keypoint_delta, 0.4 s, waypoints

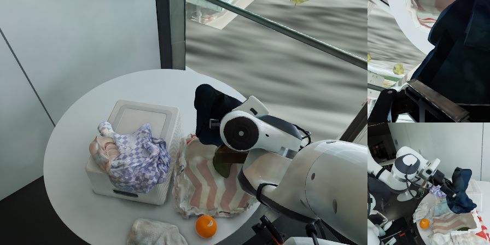R 164 668 575, 15 71 69, -99 11 10, 88. Camera 969, 0 76 65, 100 0 0

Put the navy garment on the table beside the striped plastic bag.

R500501502499500499499500498
